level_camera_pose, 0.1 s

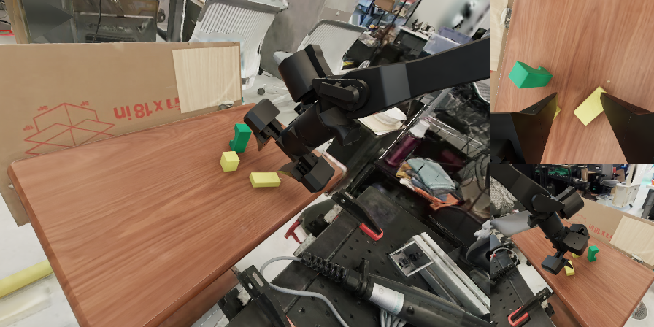R 149 314 397, -11 88 45, 82 34 -46, 55. Camera 367, 19 64 74, 96 -28 0
R537579349489588545582534454055

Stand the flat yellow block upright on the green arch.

R538579349488592537576533444054
